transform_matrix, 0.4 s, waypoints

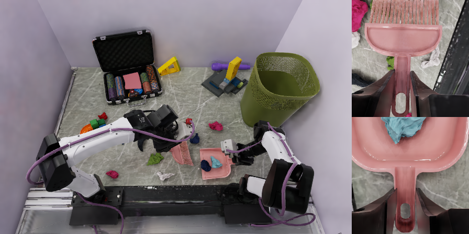R 141 -285 48, -1 50 -86, 100 1 0, 26. L 160 17 164, 10 -47 -88, -98 -21 0, 22. Camera -180 9 947, 52 -3 -85, -2 -100 3
right matrix: -0.009 1.000 -0.011 0.141 0.865 0.014 0.502 -0.285 0.502 -0.005 -0.865 0.048; gripper: 0.026
left matrix: 0.181 -0.979 0.096 0.160 -0.857 -0.205 -0.473 0.017 0.483 0.004 -0.876 0.164; gripper: 0.022

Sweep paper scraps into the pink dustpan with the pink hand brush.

right matrix: -0.016 1.000 0.000 0.144 0.867 0.014 0.497 -0.286 0.497 0.007 -0.867 0.049; gripper: 0.000
left matrix: 0.210 -0.971 0.116 0.161 -0.845 -0.240 -0.479 0.043 0.493 0.002 -0.870 0.171; gripper: 0.000
